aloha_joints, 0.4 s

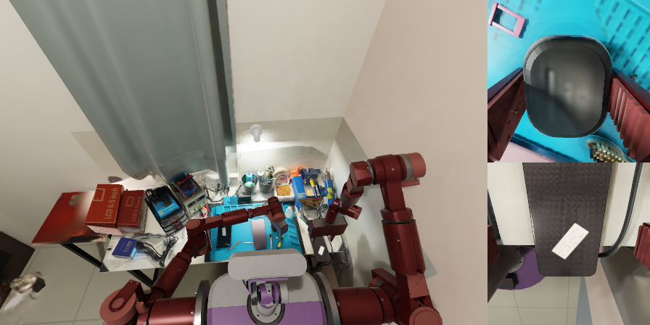R joints 38 96 75 113 35 26 -41, 341 -345 67, -10 0 -100, 5 -100 0, 87. L joints 21 110 -5 -60 -65 82 -17, 448 -130 18, 6 -13 -99, -88 -47 1, 46. Camera -100 40 1159, 68 -1 -74, -5 -100 -3
[0.360, 1.919, -0.079, -1.049, -1.143, 1.435, -0.302, 0.50, 0.655, 1.674, 1.316, 1.978, 0.609, 0.449, -0.708, 0.95]

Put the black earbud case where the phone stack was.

[0.345, 1.914, -0.095, -1.072, -1.149, 1.458, -0.313, 0.32, 0.653, 1.676, 1.313, 1.971, 0.608, 0.456, -0.705, 0.93]
